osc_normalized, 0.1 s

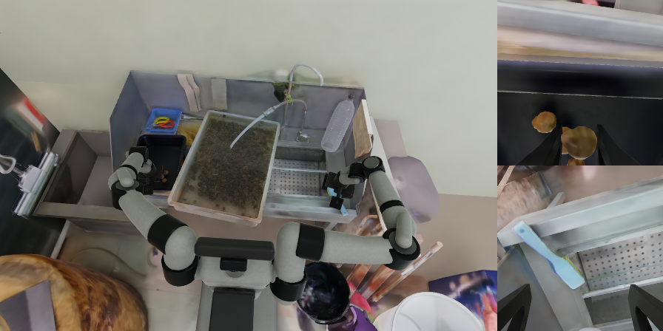R 328 -373 277, 0 -1 -100, 32 95 0, 70. L 425 409 127, 5 1 -100, -9 100 0, 24. Camera -152 -21 1277, 51 0 -86, 4 -100 3

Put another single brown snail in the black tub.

[0.000, 0.000, 0.000, 0.000, 0.000, 0.000, -0.55, 0.017, -0.013, -0.017, -0.010, -0.010, 0.002, 0.12]
